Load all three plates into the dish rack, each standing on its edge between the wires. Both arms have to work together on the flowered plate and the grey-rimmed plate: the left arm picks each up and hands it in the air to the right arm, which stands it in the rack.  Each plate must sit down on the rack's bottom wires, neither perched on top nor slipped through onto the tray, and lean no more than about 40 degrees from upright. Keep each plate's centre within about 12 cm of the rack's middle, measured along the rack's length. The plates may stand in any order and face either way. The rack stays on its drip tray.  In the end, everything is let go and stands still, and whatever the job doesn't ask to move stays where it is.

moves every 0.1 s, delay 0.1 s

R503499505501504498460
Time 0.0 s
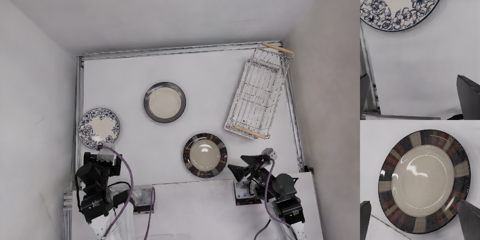C580 R559712245438538568576552540081 L416714245479575563595532493087

R506499510503507496460
R502497512505507493460
R498495513507507492483
R492492512509505491487
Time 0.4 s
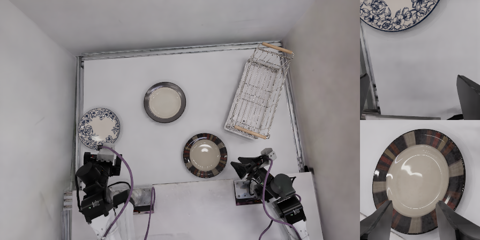C580 R557714244439543567579545542034 L416714245479575563595532493087

R491487514511505491500
R489484517512506491500
R486481517514505490500
R481477516515503489500
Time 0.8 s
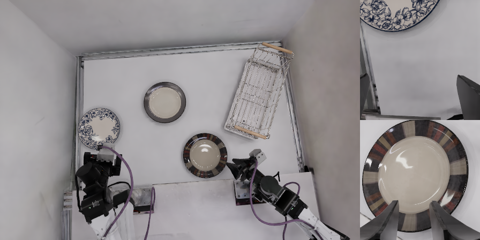C580 R552717244443549566582529549032 L416714245479575563595532493087

R476472514517501489500
R471470515518499487500
R467471514520497483500
R464473513520495480500
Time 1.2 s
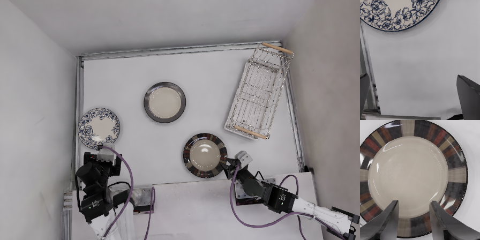C580 R545717244448553567582510556032 L416714245479575563595532493087

R462475512520494478500
R464476511520494478500
R466478510520494477500
R475480505520494477500
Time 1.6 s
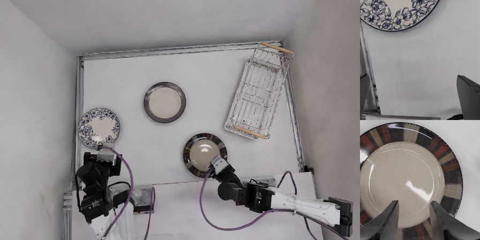C580 R532717244459558570572475564032 L416714245479575563595532493087

R483482501520495476500
R497487494519495474500
R508492489519495472500
R518495484519495472500
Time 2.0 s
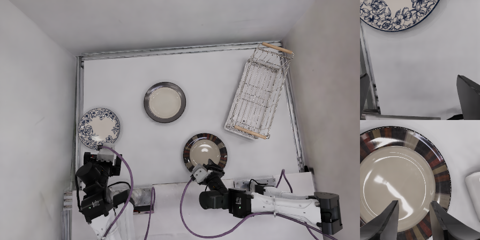C580 R528718239466558574556449565032 L416714245479575563595532493087

R523496481519495472500
R525496479519495473500
R525495479519495474500
R523495479519495475500
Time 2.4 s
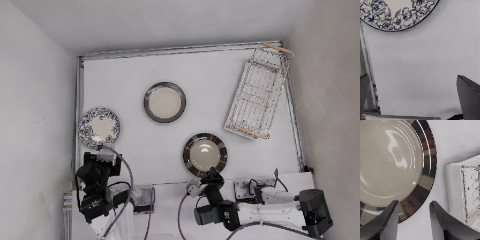C580 R532722231474557578533429563032 L416714245479575563595532493087

R522494478519495476500
R518497478518495478500
R514500478516494480500
R510507481514495485500
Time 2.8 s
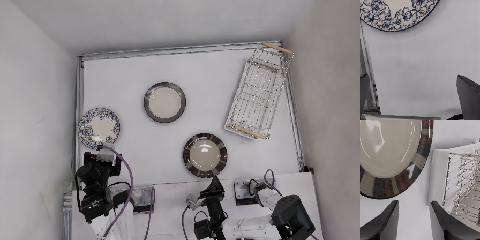C580 R537727221481552583507416554032 L416714245479575563595532493087

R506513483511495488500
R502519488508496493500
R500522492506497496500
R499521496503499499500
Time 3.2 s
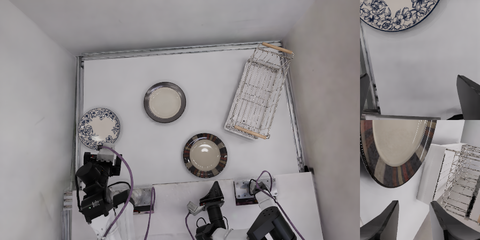C580 R539734217482546587494411546032 L416714245479575563595532493087

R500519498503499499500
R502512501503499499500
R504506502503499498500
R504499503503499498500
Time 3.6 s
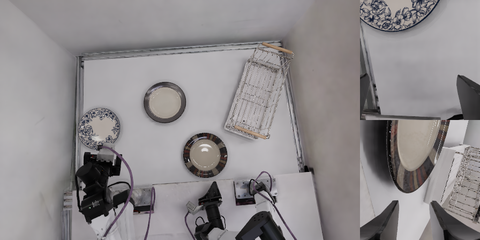C580 R538741216483546587493411546032 L416714245479575563595532493087

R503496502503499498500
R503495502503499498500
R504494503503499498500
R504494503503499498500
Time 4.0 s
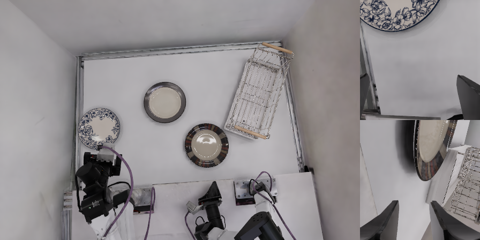C580 R538741216482546587494411546032 L416714245479575563595532493087

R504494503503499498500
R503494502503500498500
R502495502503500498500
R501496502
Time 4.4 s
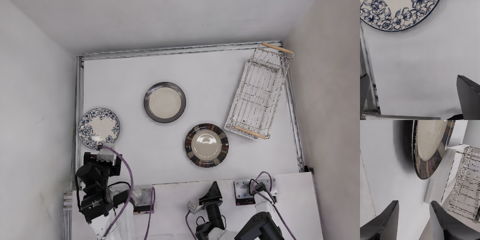C580 R540740216483545588492411544032 L416714245479575563595532493087

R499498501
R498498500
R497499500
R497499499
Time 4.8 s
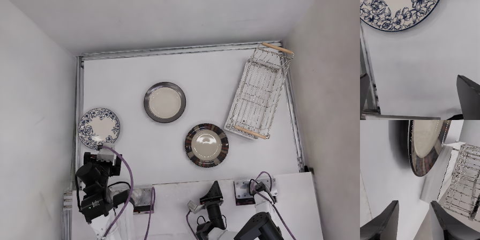C580 R540740217484544588491410543032 L416714245479575563595532493087

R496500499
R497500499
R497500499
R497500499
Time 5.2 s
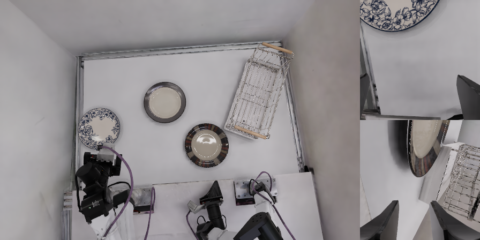C580 R540740217483544588491410543032 L416714245479575563595532493087

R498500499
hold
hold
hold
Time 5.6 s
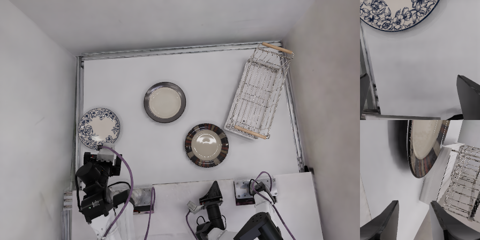C580 R540740217483544588491410543032 L416714245479575563595532493087

R498501502
R496501505499499501500
R495502513499500501500
R495501520499501501500
R498500527500503500500
R500498529500504500500
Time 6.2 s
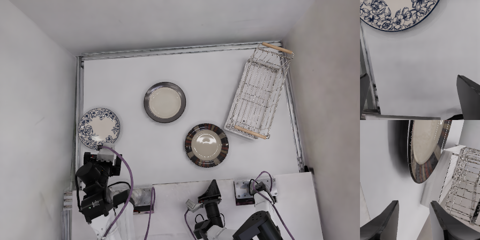C580 R538741222485544589493410543032 L416714245479575563595532493087

R500497524
R502497520499502500500
R503497515
R503497511500501500500
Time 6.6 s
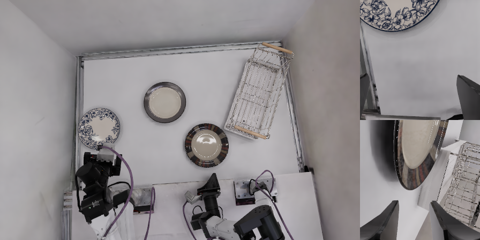C580 R538740227488544589494410544032 L416714245479575563595532493087

R503498508
R503498506
R503498505
R503498505
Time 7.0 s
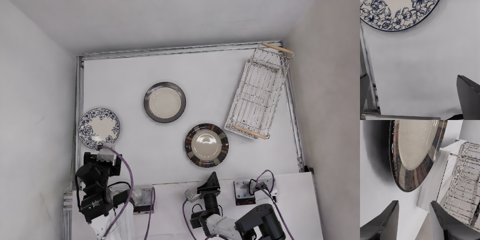C580 R538740227488544589494410543032 L416714245479575563595532493087

R503498505
R503498505
R503498504
R501498502
R500499501
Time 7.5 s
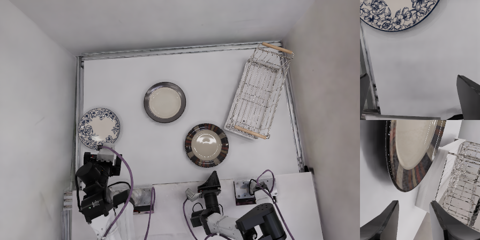C580 R539740228489544589494410543032 L416714245479575563595532493087

hold
hold
hold
hold
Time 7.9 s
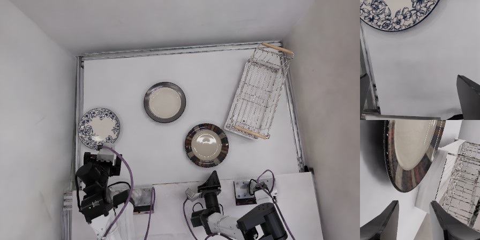C580 R539740229488544589495410544032 L416714245479575563595532493087

hold
R499505500
R498509500499500501500
R497518501
R497525503
R496529505
R496531507
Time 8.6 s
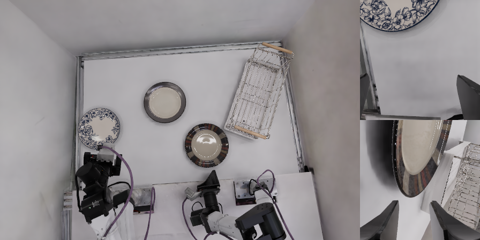C580 R538745230488545589496411545032 L416714245479575563595532493087

R495526511
R494521515
R494517518
R494515518
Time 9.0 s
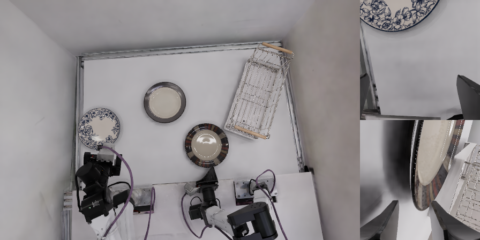C580 R538750234489545589496411545032 L416714245479575563595532493087

R493514517
R493513515501497500500
R493511513501497500493
R494510510501498500493
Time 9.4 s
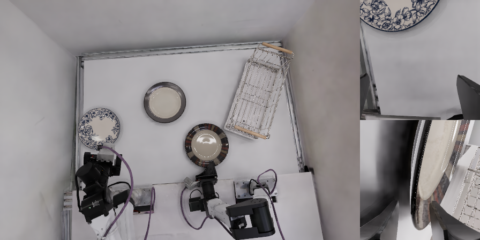C580 R538753240489545589495411544030 L416714245479575563595532493087

R494506507501498500495
R495503504
R498503502
R498503501
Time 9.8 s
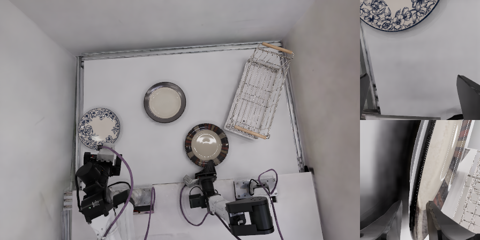C580 R537753241488544589494410544025 L416714245479575563595532493087

R499503501
R498502500
R499502500
R499502500
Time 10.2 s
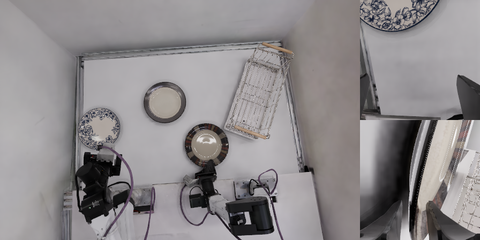C580 R537753241488544589494410544025 L416714245479575563595532493087

R500502500
R500502500
R500502500
R501502500
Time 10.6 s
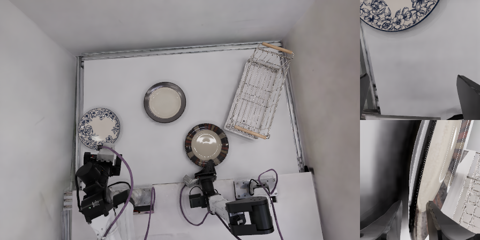C580 R537754242488543589495410543025 L416714245479575563595532493087

R501502500
R500502499
R500502499
R500502499
R500502499
R500502499
R500502499
R500502499
hold
R500502499
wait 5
R500501499499501500476
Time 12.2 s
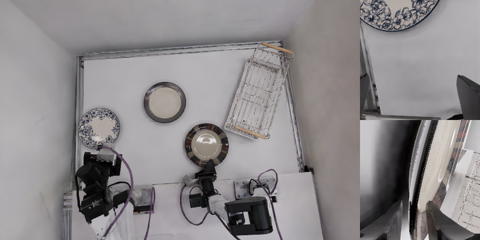C580 R537754242488543589494410543020 L416714245479575563595532493087

R500501499499501500476
R499500500499501500486
R498502499498501501494
R498502499498501502494
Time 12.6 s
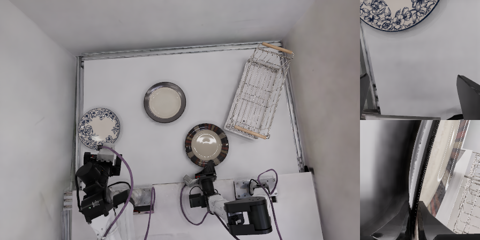C580 R537754242488542590493409542007 L416714245479575563595532493087

R498502499498501502494
R495495499
R492488498
R483478498
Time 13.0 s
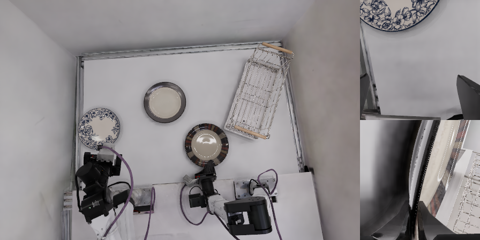C580 R537753242490544589493410543007 L416714245479575563595532493087

R476469497
R478471498
R485475500502498502495
R494479503505498500494
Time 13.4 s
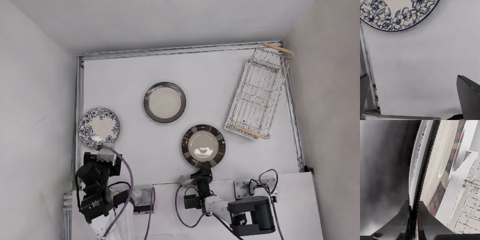C580 R531751240490549587496413549007 L416714245479575563595532493087

R499481504506498499494
R498481504507498499494
R498481504507498499494
R498482504507498500494
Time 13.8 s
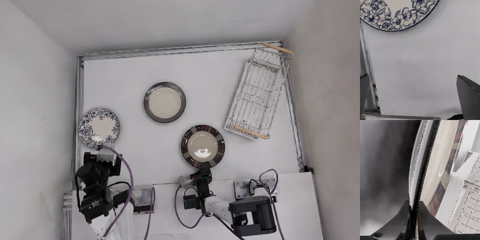C580 R531750240490550586495413549007 L416714245479575563595532493087

R497483504507498500494
R497485505507498500494
R498488505507499500494
R499490505507499499494
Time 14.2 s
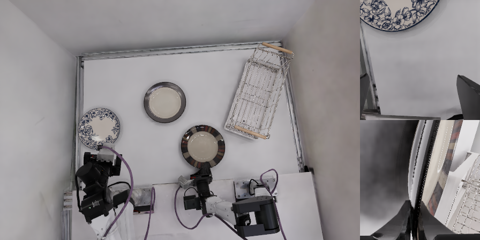C580 R531749240489550586495413549007 L416714245479575563595532493087

R499490505507499500494
R499491505507499500494
R499491505506500501494
R499492504506500501494
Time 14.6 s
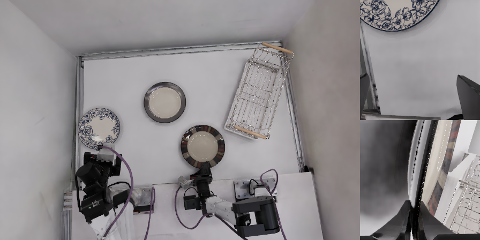C580 R531748240489549587493413548007 L416714245479575563595532493087

R499493503505500501494
R499495502503500501494
R499498501
R500499501
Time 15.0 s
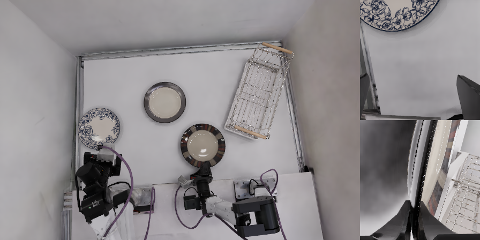C580 R531746241489545589494411544007 L416714245479575563595532493087

R499500500
hold
R498490500500500497494 L504501505500500496460
R496479500501500493494 L508502510500500492460
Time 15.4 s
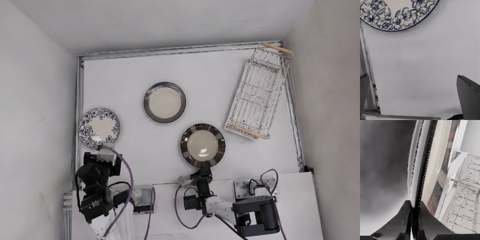C580 R531746241489545589493411544007 L416714245479575563595532493075

R483459500501500493494 L515505522497500483460
R472443499501500494494 L522504534496500476482
R467434503501502497494 L526500545496501471488
R469432508500503499494 L529497550497501469500
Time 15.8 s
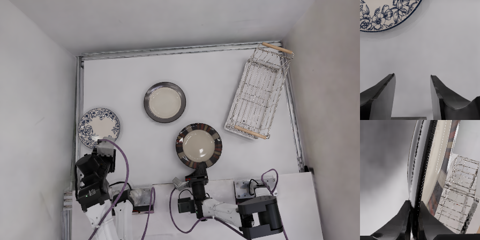C580 R520732240489545589494411544007 L420720251494585553599512492032

R482435521500507500494 L530496551498500469500
R492438531500511501494 L531494551498500468500
R502439541500515504494 L531494551497500468500
R506438547499516507494 L531494550496500467500
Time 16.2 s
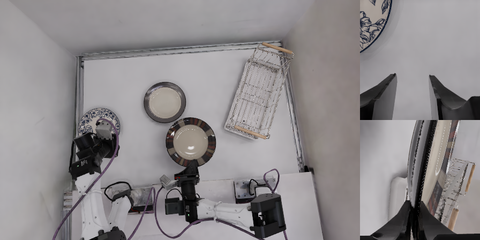C580 R513713247494544589504411545007 L426723264518588544598483494032

R511438550499518510494 L533495548495501466500
R513438552499518512494 L534494546494501465500
R514442552498519515494 L535494544493501465500
R515447551498519517494 L536493542491501464500
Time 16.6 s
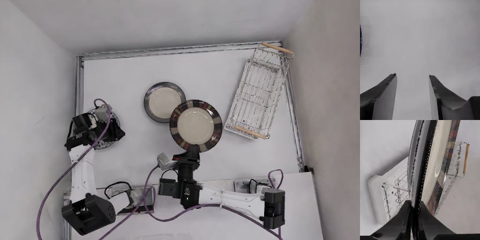C580 R515694264507543590524412541007 L431727279542582537589455498032

R519458551497520519494 L536492540491501464500
R520470551496521521494 L536491540490500463500
R524487551494522522494 L535491539490500463500
R526501551493522523494 L534490539490500463500
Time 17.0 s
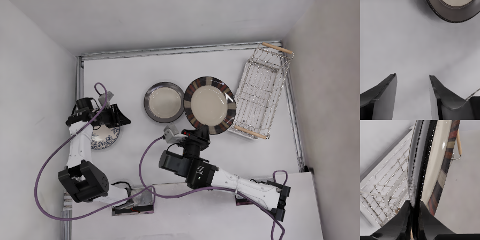C580 R527675284523542588551418526007 L438731295567568530570429505032

R527513548491521524494 L531494537491501466500
R526518546489520526494 L529497535492501469500
R522519539489518529494 L524502527494501475500
R518519534489516531494 L520505520495501480500
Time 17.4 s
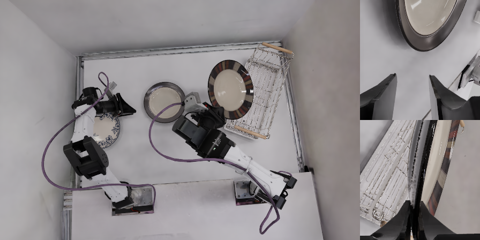C580 R541674297536548580567427513007 L443737306580555526554416510032

R515521523489513532494 L516503511497500485500
R511522518488512533494 L512502508498500488500
R508523513488510534494 L511497505499500490500
R506521510489509536494 L510495505500500492500
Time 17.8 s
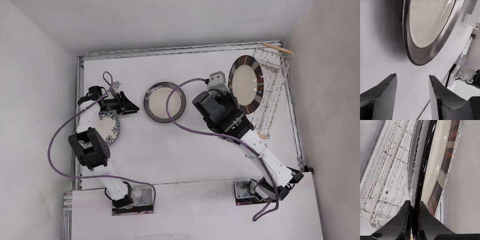C580 R553675303540560570581442503007 L445742307584549523547413515032

R505520510490508537494 L509492505501501493500
R504516508491507538494 L508489505502501493500
R501511508493506540494 L508488505501501493500
R499506508495505541494 L508488504501501494500
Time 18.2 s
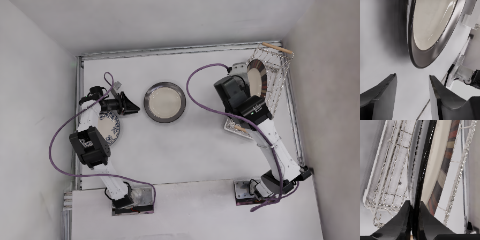C580 R564681307536573558591459495007 L445743308584549523546413515032

R494502508497502543494 L508488504501501494500
R490502509499500544494 L508487503501501494500
R486502511500498545494 L507488502501501494500
R481500515503497546494 L505492499500500496500
